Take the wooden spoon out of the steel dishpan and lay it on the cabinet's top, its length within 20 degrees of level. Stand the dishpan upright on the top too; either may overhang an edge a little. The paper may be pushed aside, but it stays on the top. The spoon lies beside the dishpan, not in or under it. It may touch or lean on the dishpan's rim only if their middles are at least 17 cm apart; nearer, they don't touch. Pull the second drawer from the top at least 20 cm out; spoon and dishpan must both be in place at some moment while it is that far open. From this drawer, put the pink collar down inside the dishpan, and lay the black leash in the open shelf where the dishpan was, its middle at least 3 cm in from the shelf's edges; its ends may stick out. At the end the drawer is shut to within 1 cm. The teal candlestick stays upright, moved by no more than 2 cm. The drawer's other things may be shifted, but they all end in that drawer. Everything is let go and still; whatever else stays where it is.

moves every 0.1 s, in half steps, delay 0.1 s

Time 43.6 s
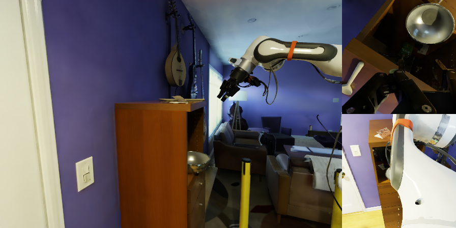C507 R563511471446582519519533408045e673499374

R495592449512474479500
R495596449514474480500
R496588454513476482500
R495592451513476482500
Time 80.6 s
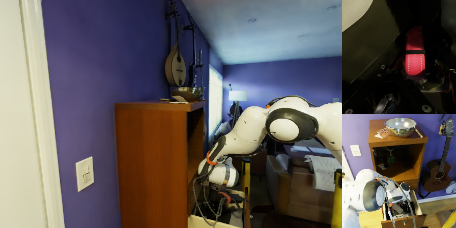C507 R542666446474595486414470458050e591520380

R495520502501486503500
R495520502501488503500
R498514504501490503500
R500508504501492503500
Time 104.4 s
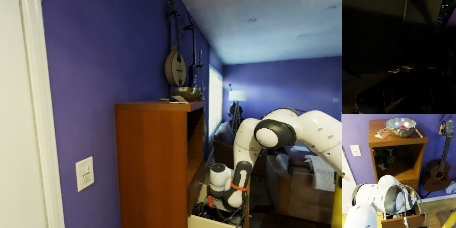C507 R561677482506593535407493536000e594532398

R509536420487502498500
R508536418487502498500
R508536413487502498500
R509536411487502498500
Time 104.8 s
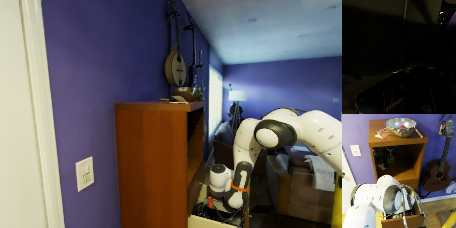C507 R561677481506593535407492536000e594531397

R510536414487502498500
R511536417487502498500
R511536417487502498500
R511536417487502498500
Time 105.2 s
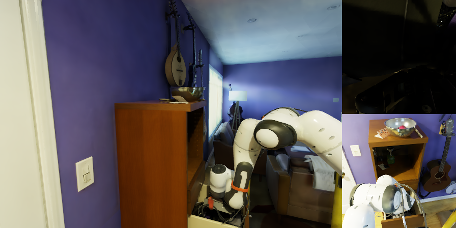C507 R561677480506593536407492536000e593531396

R511536417487502498500
R510536418487502498500
R510536418486502498500
R510538418487502496500
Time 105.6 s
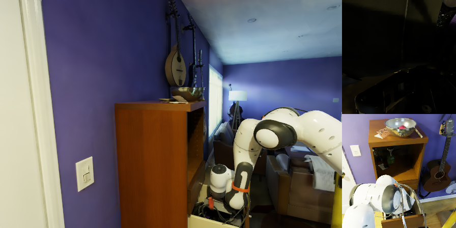C507 R561677480505593536407492536000e593531396

R510536418487502496500
R505520438487502496500
R501502456487502496500
R497480465486494493500
R492456476486486491500
R489440477487472489500
R489428481489460486500
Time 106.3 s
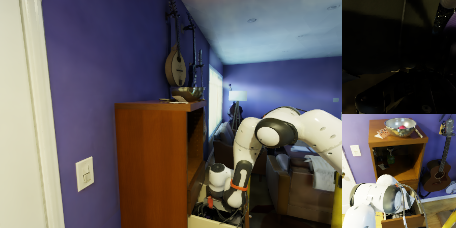C507 R559675479506594534405495532000e595529396

R500436487491450482500
R510448489493446481500
R515464487493444481500
R519476484495442482500
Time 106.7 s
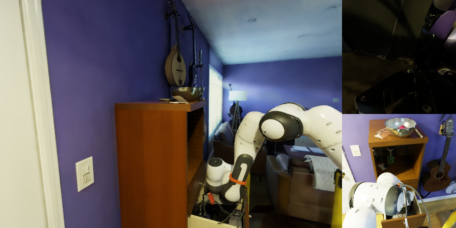C507 R556669480505594533401501512000e598526396

R518482482495442482500
R516482481495442482500
R512482484496440485500
R510482485496440485500
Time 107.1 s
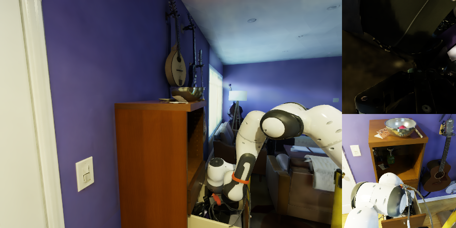C507 R556669479504594534402511482000e600525398

R511482487496440485500
R511484487497440483500
R510484489499440484500
R509484491500442482500
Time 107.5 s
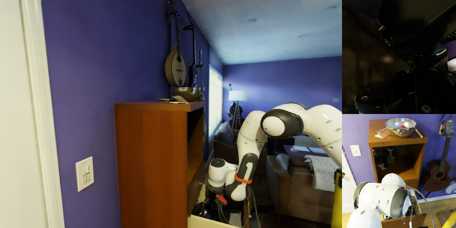C507 R557670479502594534412518456000e602525400

R508486493500442482500
R505490494500442482500
R505492498500440482500
R504492502500440482500
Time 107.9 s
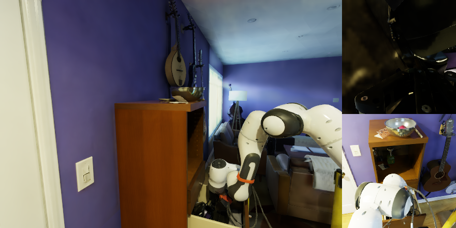C507 R557670479502594535429526435000e603525401

R503494504500442482500
R502498505502442481500
R501498507501448483500
R499500506501454485500
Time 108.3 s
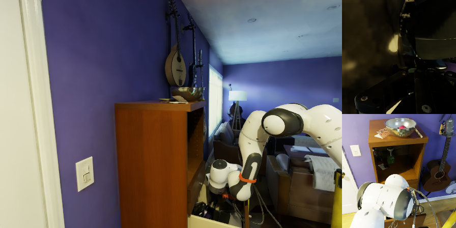C507 R557671479501594535448531420000e605526402

R499498506500468491500
R502494505500480496500
R503492504501486498500
R503490504501490498500
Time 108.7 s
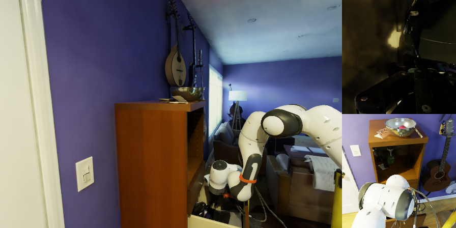C507 R557672479501593536460533414000e605527403

R501490503501492498500
R503490504501492498500
R504492502500494500500
R504492502
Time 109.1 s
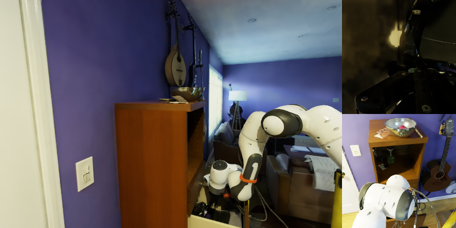C507 R557672480500593536463533413000e605527403

R503492499
R501492498
R500492496
R500494496
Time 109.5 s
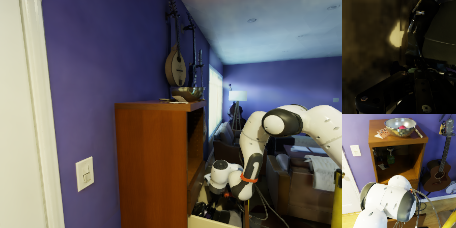C507 R557671480500593536464533413000e606527404

R502496496
R503498495
R504500495
R505500494
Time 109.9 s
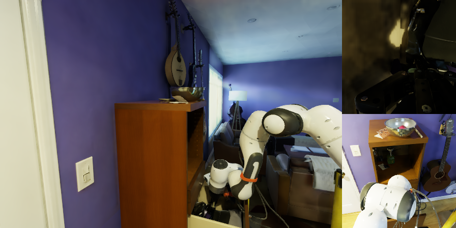C507 R557671480499593536464533413000e607526404

R504500495
hold
hold
hold
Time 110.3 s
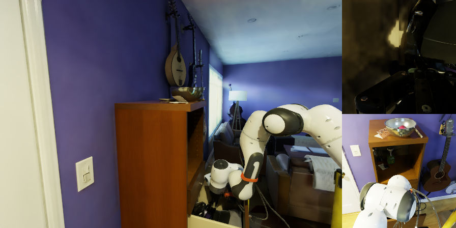C507 R557671479500593536464533413000e607526404

hold
hold
R500500500500500500540
R500500500500500500540
R500500500500500500540
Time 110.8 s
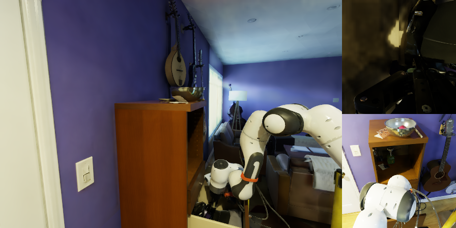C507 R557671479500593536464533413007e607526404

R500500500500500500540
R500500500500500500538
R500500500500500500530
R498508504500500500521
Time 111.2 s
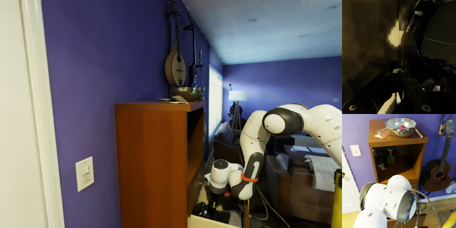C507 R557671479500593536464533413045e607526404

R497514505500500500513
R495522506
R494530508
R493536510
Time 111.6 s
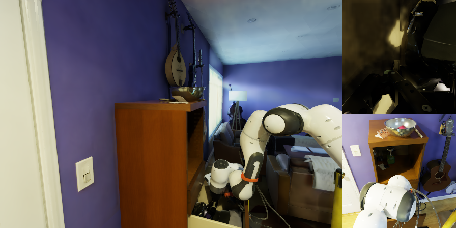C507 R558671479500593536464533413058e607526404

R491540514
R490542515
R493544514
R494544513
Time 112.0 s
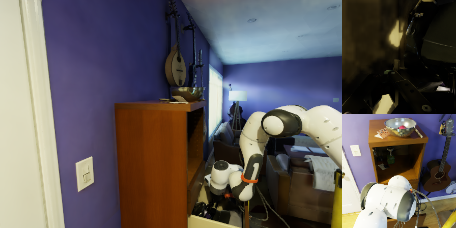C507 R558674480500594535464533413058e606528405

R494542513
R491536514
R489534513
R489530513
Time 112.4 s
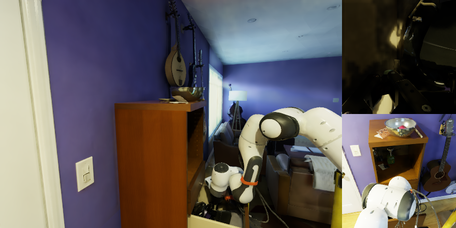C507 R558676480500594535465533412058e605530405

R489528510
R489526510
R489526510
R489524510
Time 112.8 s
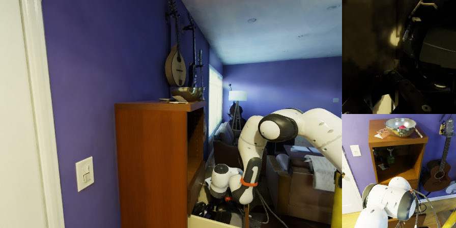C507 R558678480500594535465533412058e604531406

R489524510
R490522511
R490522511
R490520511
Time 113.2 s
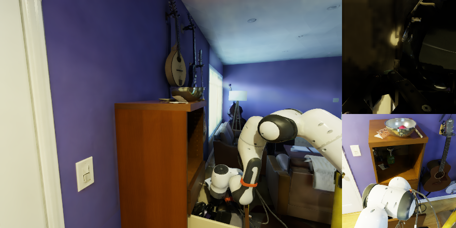C507 R558678480500594535465533412058e604532406

R489520510
R489518508
R492512507
R496508505
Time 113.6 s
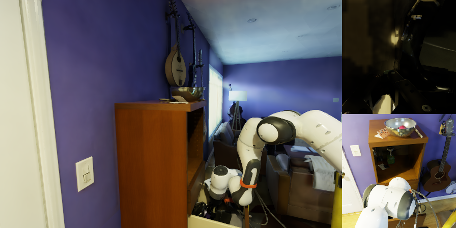C507 R557681481500593535464533413058e603533407

hold
R500500500
hold
hold
